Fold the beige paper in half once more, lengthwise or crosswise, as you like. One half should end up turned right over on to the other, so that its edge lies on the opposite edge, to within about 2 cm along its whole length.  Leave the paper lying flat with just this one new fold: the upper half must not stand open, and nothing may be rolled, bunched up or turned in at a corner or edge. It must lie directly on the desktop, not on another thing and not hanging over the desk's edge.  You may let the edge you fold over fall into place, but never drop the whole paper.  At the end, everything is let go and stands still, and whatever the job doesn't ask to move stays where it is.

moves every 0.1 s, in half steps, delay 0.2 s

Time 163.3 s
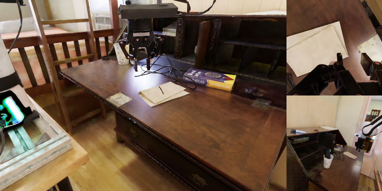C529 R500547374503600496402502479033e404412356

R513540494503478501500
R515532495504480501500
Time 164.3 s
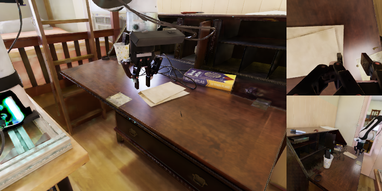C529 R500560371499600499410498457033e415415365

R519502500
R520498502
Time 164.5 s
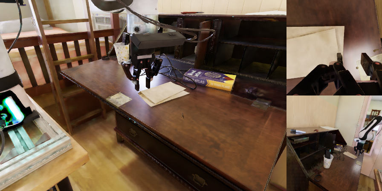C529 R500561370498600499411498455033e416415366

R518496502
R518496502
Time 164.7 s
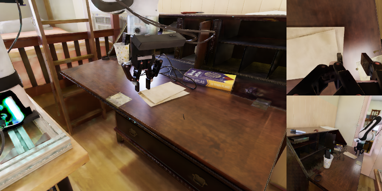C529 R500561370498600499411498454033e416416367

R513498502
R509500501
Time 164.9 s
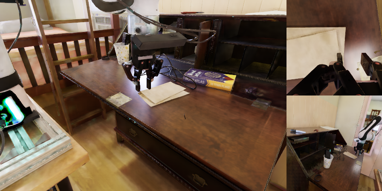C529 R501561370499600499411498454033e416416367

R504500501
R502500499
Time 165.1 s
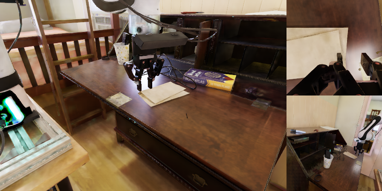C529 R502561370499600500411499454033e417416367

hold
hold
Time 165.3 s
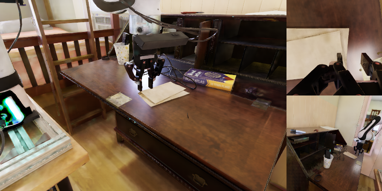C529 R502561370500600499411499454033e417416367

hold
R500520500
R501536497
R501546496
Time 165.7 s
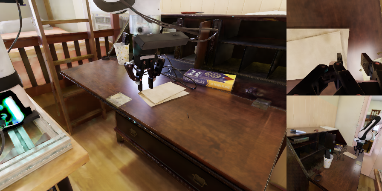C529 R502561370500600500411500454033e417416367

R502548493
R502534493
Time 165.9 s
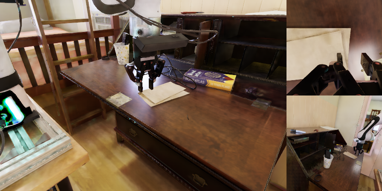C529 R503563371500600501411500454033e418417369

R502528495
R505520496
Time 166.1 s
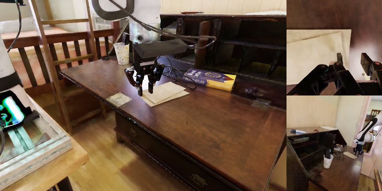C529 R502567370500600500411500454033e421418371

R504520499
R504516499
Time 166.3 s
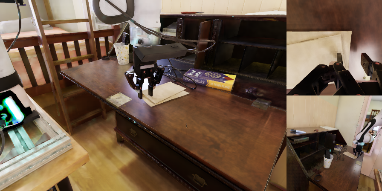C529 R502569370500600499411499454033e423419373

R504518499
R501518497
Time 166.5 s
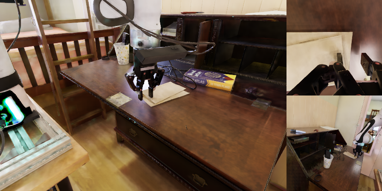C529 R502570370500600499411499454033e424420373

R501518497
R501512497500500500466
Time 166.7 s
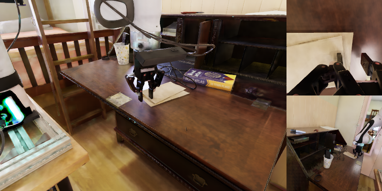C529 R503571370500600499411499454033e425420374

R504506499500500500467
R501504497500500500469
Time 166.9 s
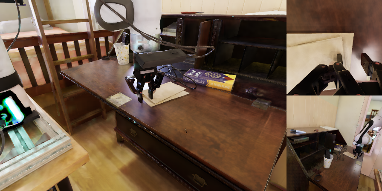C529 R503573370500600500411500454032e426421375

R496508495501500502478
R494508496501500502487
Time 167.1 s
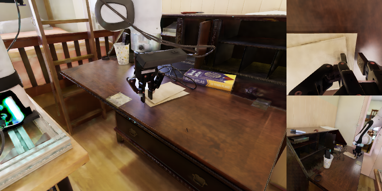C529 R503572370501600500411500454017e426421375

R495508498501500502491
R495506498501500502491
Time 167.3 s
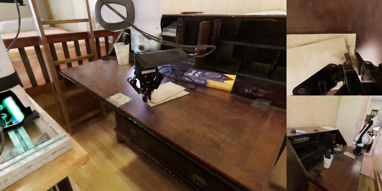C529 R503572370501600500411500454009e426421375

R495506498499500503491
R495506498
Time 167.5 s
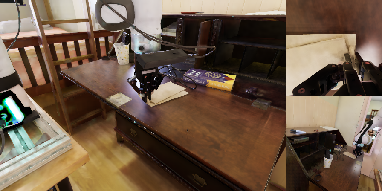C529 R503573370500600500411501454009e426421375

R495506498
R495506498
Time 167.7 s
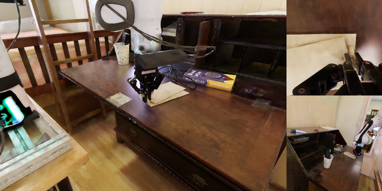C529 R503573370500600500411501453009e426421374

R495506498
R495506498
R495506498
R495506498
R495506498
R495506498
R495506498
R495506498
R495506498
R495506498
R495506498
R495506498
R495506498
R495504498
R476478485493500515491
R457450473485500529491
R441424463480500539491
R439402464478500539491
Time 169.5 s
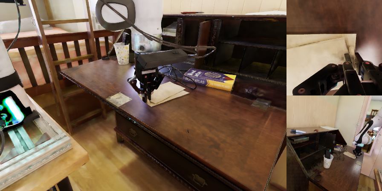C529 R503572369497600498412497452009e426421374

R457392479480498534491
R471390489481496532491
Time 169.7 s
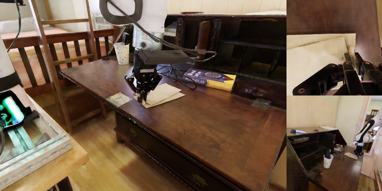C529 R498570365486599492414484452009e425420373

R496404508484494527491
R519418519484494522491
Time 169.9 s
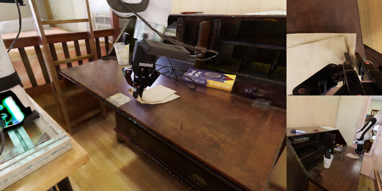C529 R495563363477596487417473451009e423419372

R547438532488492513491
R567456540491490505491
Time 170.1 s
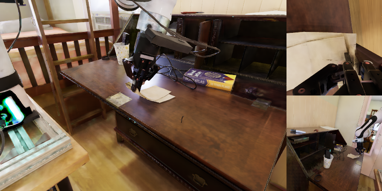C529 R494558364470594484420466450009e422419372

R558472533492492503491
R564482537500492494491
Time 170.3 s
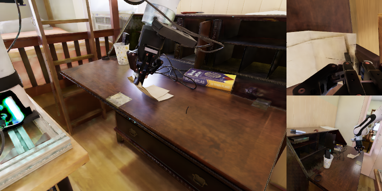C529 R497554367469593482422464449009e423419373

R570486543510492486491
R560484538512494485491
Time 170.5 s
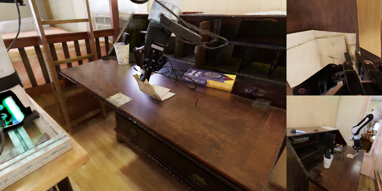C529 R502553369470593480423463448009e425421376

R564498539517492475491
R564510539521492469491
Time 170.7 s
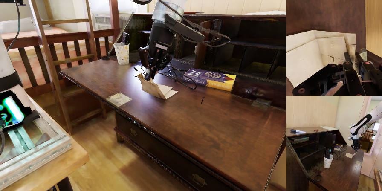C529 R506553373472594481423466445009e426422377

R551512531519494474491
R536518524519494476491
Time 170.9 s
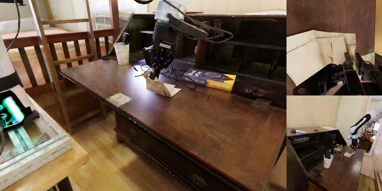C529 R511554376478596484423473443009e427422378

R530518519521494476491
R527518518521496476491
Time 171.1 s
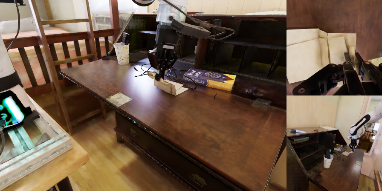C529 R515556378484598488422480440009e428423378

R519510512516496480491
R515504512515498482491
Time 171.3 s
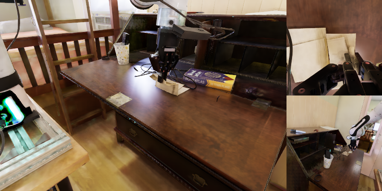C529 R518559380490599492423487438009e428423378

R513500512513498483491
R511500513513498483491
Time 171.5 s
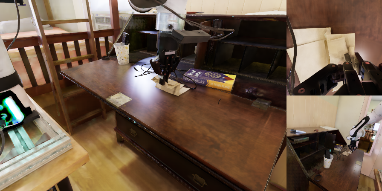C529 R519561380494600495423493437009e429424378

R510498511514498485491
R510498511514498485491
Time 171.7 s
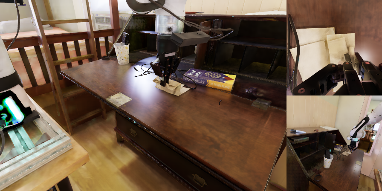C529 R520563381498600498423497436009e429424378

R510498509512498485491
R509496507510498486491
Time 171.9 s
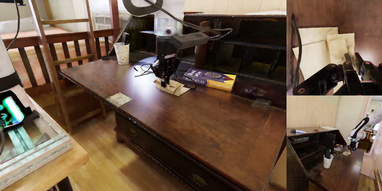C529 R521564382501600501423501436009e430424378

R506490506507500489491
R504486505506500492491
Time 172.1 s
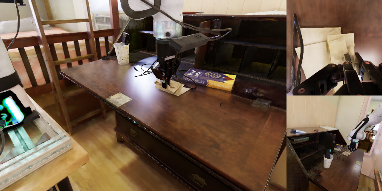C529 R522565382504600504423505436009e430424378

R501482504504500494491
R501482504
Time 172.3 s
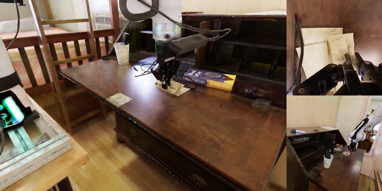C529 R522566382505600505424507436009e431424377

R501480504
R501480504
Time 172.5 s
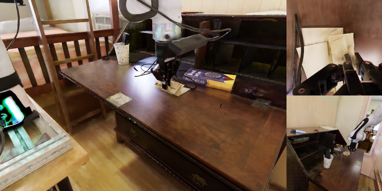C529 R522566382506600505424507436009e431424377

R499482504
R496482506
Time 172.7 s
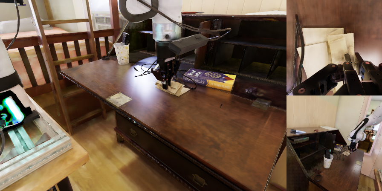C529 R523566382506600505424508436009e431424377

R495484504
R494488502
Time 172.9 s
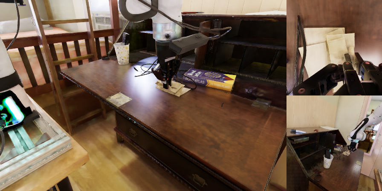C529 R523565383507600505424509436009e430424377

R494494502
hold
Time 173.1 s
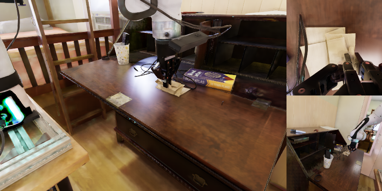C529 R523564383508600506424510436009e429423377

hold
hold
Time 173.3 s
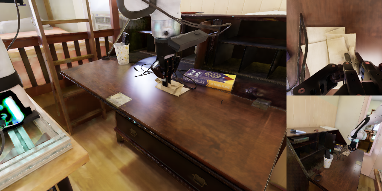C529 R522563383508599507424510436009e429423376

R502504499
R504502499
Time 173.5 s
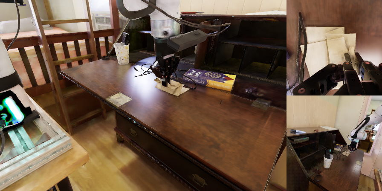C529 R522563383508599507424510436009e428423376

R504502499
R504502499
R504502499
R504502499
R504502499
R504502499498500501515
R504502499498500501515
R504502499498500501515
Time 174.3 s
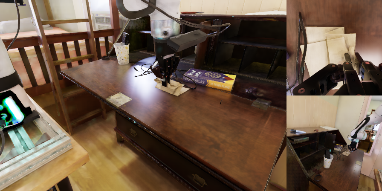C529 R522563383508599507424510436009e428423376

R504502499498500501507
R504502499
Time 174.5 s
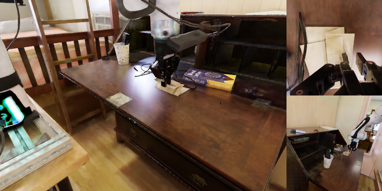C529 R522563383508599507424510436020e428423376

R504502499
R504502499
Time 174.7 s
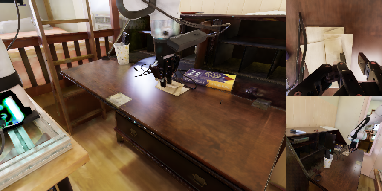C529 R522563383508599507424510436024e428423376

hold
hold
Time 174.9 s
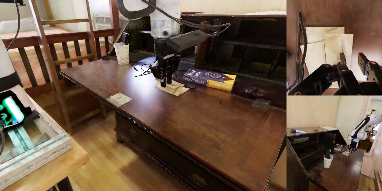C529 R522563383508599507424510436024e429423376

hold
hold
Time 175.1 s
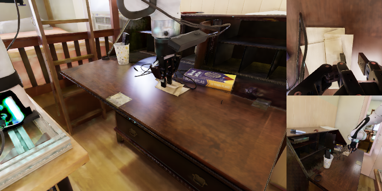C529 R523564383508600506424510435024e429423376

R490474495500502500506
R482450489500502500506
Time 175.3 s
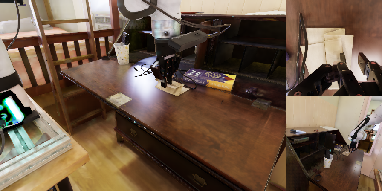C529 R523564383508600506424510435024e429423376

R464410483503500501540
R447376480505500502540
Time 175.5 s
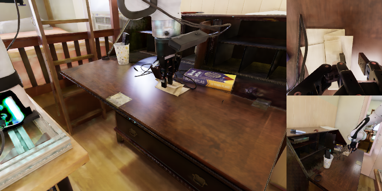C529 R523563382508600505424509435027e429423376

R429354478507500502540
R417346480509502501540
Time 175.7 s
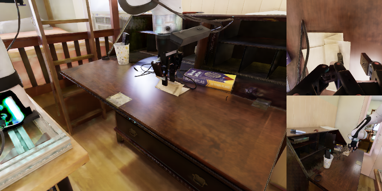C529 R524559380508600503424508435036e426421374

R421388491510502503533
R434434504510500503525
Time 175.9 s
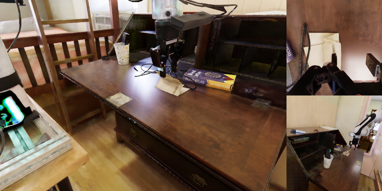C529 R522548377509600502424508435054e419417368

R448474509508500504516
R461498509504500505506
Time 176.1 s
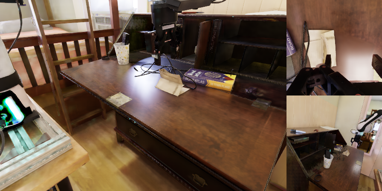C529 R519539375509600504424509436072e412414362

R469506509
R474504509
